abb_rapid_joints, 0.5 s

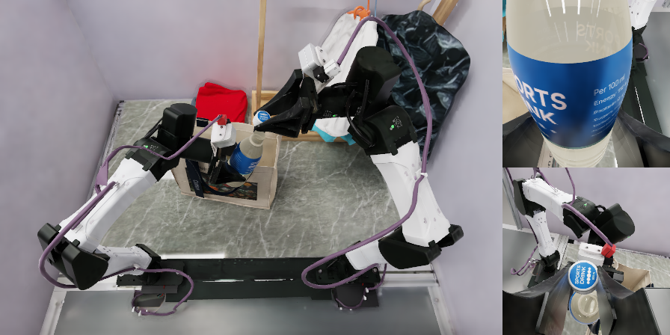R joints 30 82 115 -32 -65 -7, 183 -22 550, -11 99 2, 99 10 13, 30. L joints -34 74 77 -33 56 23, 199 18 346, -6 -96 -27, -100 6 3, 64. Camera -175 13 970, 51 -2 -86, -1 -100 2
T_ROB_R: MoveAbsJ [29.8,81.9,114.9,-32.4,-64.8,-7.2], vmax, fine, tool0;
T_ROB_R: g_MoveTo 29.7;
T_ROB_L: MoveAbsJ [-34.3,73.8,76.7,-32.8,56.2,23.3], vmax, fine, tool0;
T_ROB_L: g_MoveTo 63.9;

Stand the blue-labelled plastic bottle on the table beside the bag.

T_ROB_R: MoveAbsJ [29.8,82.4,113.1,-36.1,-64.8,-7.1], vmax, fine, tool0;
T_ROB_R: g_MoveTo 0.0;
T_ROB_L: MoveAbsJ [-34.2,73.8,77.0,-31.1,58.5,23.8], vmax, fine, tool0;
T_ROB_L: g_MoveTo 22.7;
